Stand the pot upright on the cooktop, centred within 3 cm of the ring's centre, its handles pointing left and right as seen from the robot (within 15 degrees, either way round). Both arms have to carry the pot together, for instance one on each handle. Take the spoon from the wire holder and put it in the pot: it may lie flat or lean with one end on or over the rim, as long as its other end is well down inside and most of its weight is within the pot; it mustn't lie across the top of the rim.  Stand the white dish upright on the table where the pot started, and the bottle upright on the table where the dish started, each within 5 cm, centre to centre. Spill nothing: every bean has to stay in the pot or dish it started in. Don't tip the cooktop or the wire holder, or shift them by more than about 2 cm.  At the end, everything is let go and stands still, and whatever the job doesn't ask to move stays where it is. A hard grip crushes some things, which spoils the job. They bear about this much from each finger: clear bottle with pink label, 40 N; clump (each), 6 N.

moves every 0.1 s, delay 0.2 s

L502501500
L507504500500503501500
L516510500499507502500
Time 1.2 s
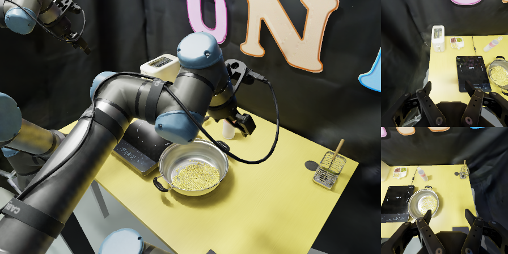C540 R526622395533587536574500433087 L390621517531589534574500433087

L525516499499512504500
L534521496499515505500
L543526493499519506500
L551531488499522507500
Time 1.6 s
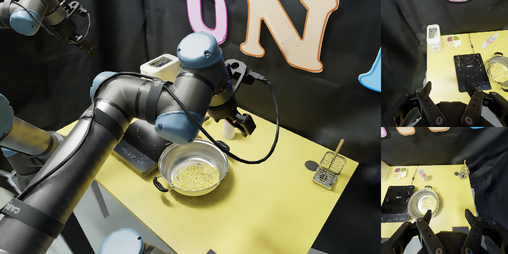C540 R526622395533587536574500433087 L397626517531590530566502425087

L559536483500524508500
L565540474501526509500
L570545465502528509500
L573548454502530510500
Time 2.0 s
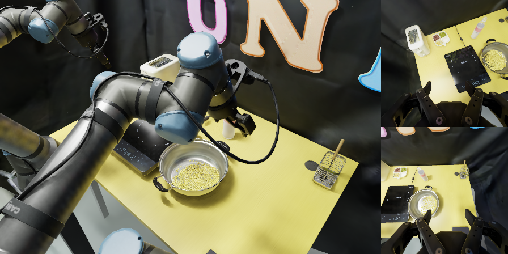C540 R526622395533587536574500433087 L417638511530593521541507409087

L573550444503531510500
L571552433504531510500
L566553423505531509500
L559554415506531508500
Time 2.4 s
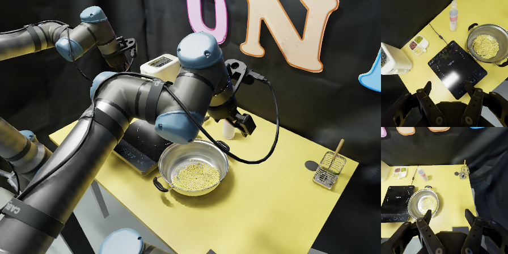C540 R526622395533587536574500433087 L443655491525596514503514401087

L551553409506531508500
L541552405507530507500
L531550405507528507500
L521547407507527505500
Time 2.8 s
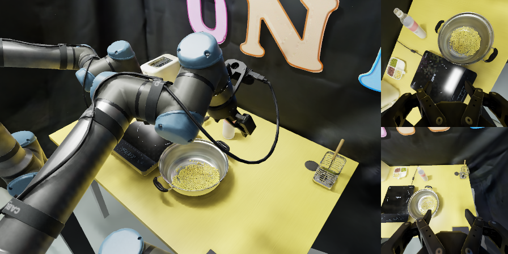C540 R526622395533587536574500433087 L462674459521597513465520409087

L512543413507525505500
L505538421506522504500
L500533432506518503500
L497526445504515502500
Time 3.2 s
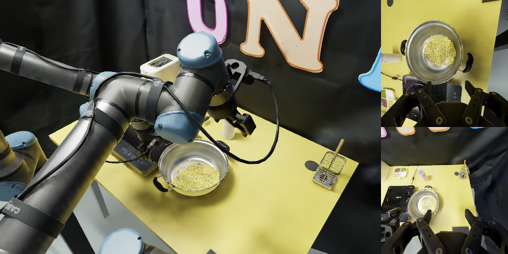C540 R526622395533587536574500433087 L467689427519597515437524426087

L496519459503511501500
L497512475502507501500
L498506489501503500500
L499502498
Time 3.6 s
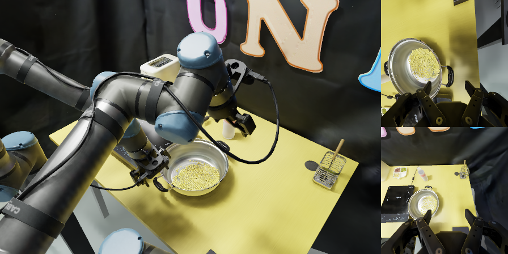C540 R526622395533587536574500433087 L466697411520597516426526438087

hold
hold
hold
R500501502
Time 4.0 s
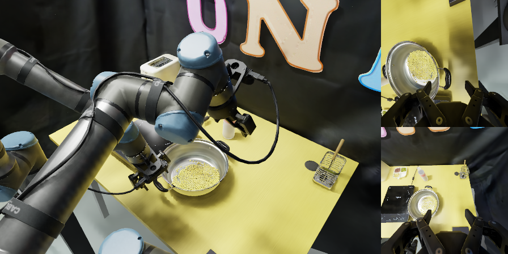C540 R526622395533587536574500433087 L466697410520597516426526438087

R501502507498497500500
R501506515496493501500
R502509523494488501500
R503513530492485502500
R505516536491482502500
R506522542490480503500
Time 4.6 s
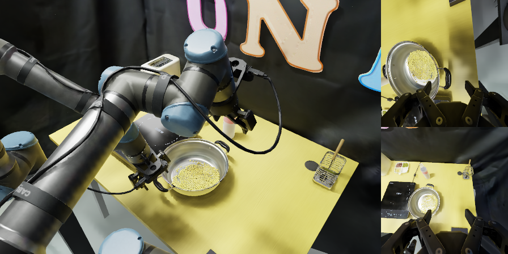C540 R527625404526591533583496445087 L466697410520597516426526438087

R506527546490477504500
R507532550491475505500
R508537553491473506500
R509543553492473507500
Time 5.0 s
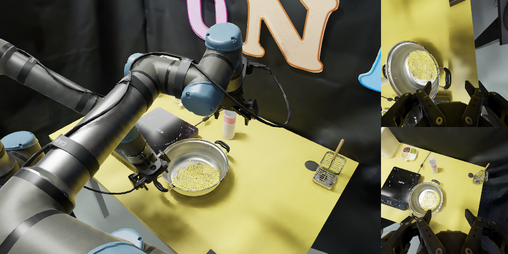C540 R529634418514595528595495468087 L466697410520597516426526438087

R509547554493472508500
R510552552495472509500
R510556550496472509500
R510559547498473510500
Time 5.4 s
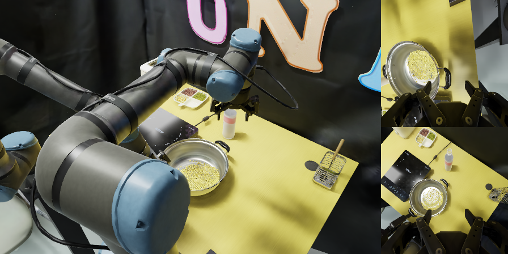C540 R532650437496598522600503502087 L466697410520597516426526438087

R508561543499474510500
R508561539500476510500
R507560534501478510500
R507556529502480509500
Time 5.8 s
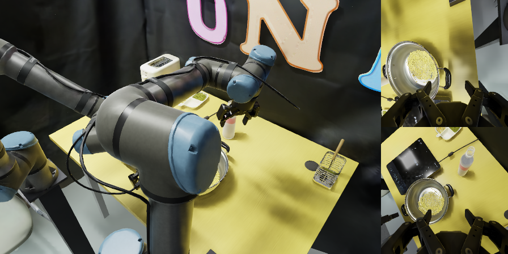C540 R536674454476596515591517537087 L466697410520597516426526438087

R505552524503483509500
R504546520503485507500
R503539515503489506500
R502529511502491504500
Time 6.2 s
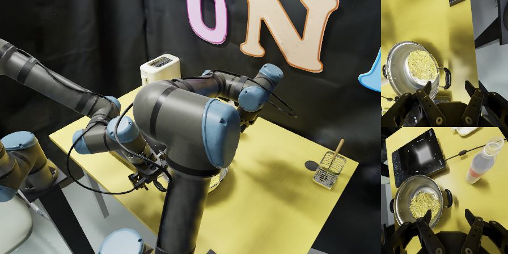C540 R537691462464593512580524555087 L466697410520597516426526438087

R501518506501495503500
R501508503
R501502501
hold
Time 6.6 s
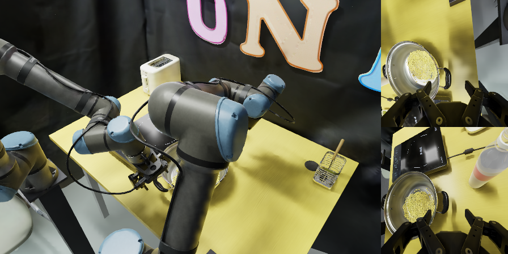C540 R538698465460591510574526562087 L466697410520597516426526438087

hold
hold
hold
R499503499500500500460 L500503501500500500460
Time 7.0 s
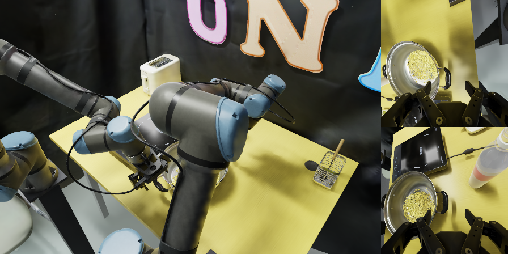C540 R538698465460591510574526562087 L466697410520597516426526438087

R497504499500500500460 L500505501500500500460
R494509499500501500460 L499510502500500501460
R492510500500501500463 L499513502500501501461
R491513500500501500479 L500516503500501501475
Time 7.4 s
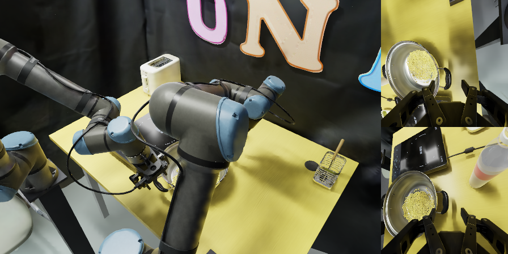C540 R537700465459591510575526561054 L466699410520597516426526438058

R491512500501500500488 L501516503500500500487
R492514501 L502516503
R492514501 L502516503
R493514502 L503516503
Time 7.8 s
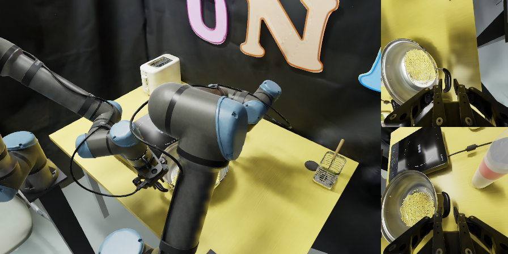C540 R534704465460591511575526561033 L466704412520597516425526439033

R492515502 L502517503
R493514502 L502515502
R494512501 L502513502
R496509501 L502509501
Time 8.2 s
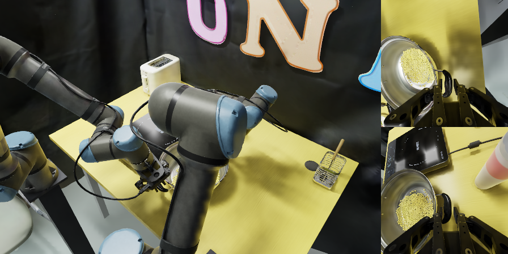C540 R532709465460591511575526561033 L467709413520597516425526439033

R496507501 L501507501
R497504501499500500467 L500504501500501500467
R498502500499500500467 L500503501500501500467
R500501500500500500468 L500502500500500500468
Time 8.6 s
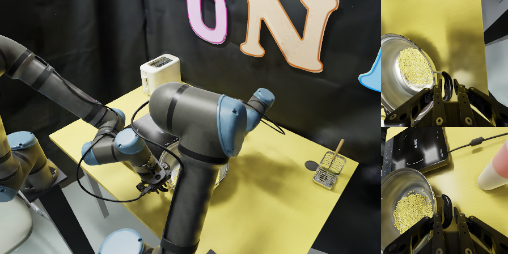C540 R531712466460591511575526561031 L468712413520597516425526439033

R500500500500500500477 L500501500500500500477
R500500500500500500477 L500501500500500500477
R500500499500500500477 L500501500501500500477
R499498500 L500499500
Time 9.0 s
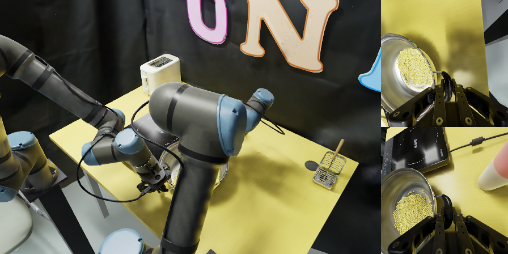C540 R531712466460591511575526561023 L468712413520597516425526439023

R499496500 L500496500
R500491499 L500491500
R500486500 L501486500
R500483501 L501484500
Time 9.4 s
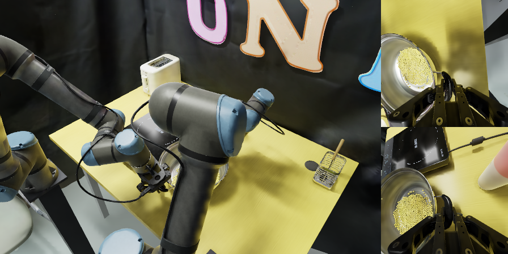C540 R530711465459591511575526561023 L467711413520597517425526439023

R500482501 L501483500
R500482501 L501483500
R501482501 L502483500
R501483501 L502484500
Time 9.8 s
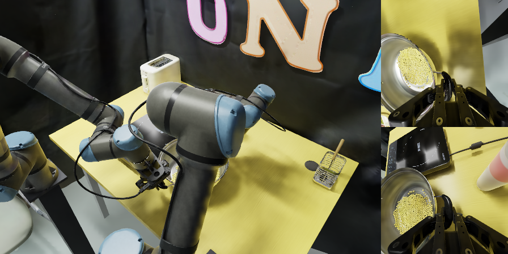C540 R530706465459591511575526561023 L467706413520597517425526439023

R501482501 L501483500
R500482501 L501483500
R500482501 L501483500
R500483501 L501484500
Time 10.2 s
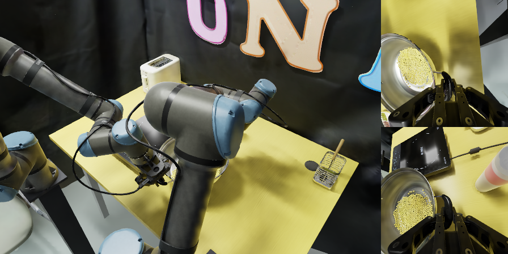C540 R530701465459591511575526561023 L467700413520597517425526439023

R500483501 L501484500
R500486501 L501487500
R501488501 L501490500
R501493501 L501494500
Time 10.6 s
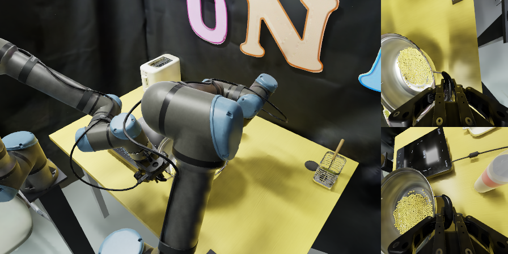C540 R530696465459591511575526561023 L467696413520597517425526439023

R501495501 L501496500
R500497501 L501498500
R500497501 L501498500
R500497501
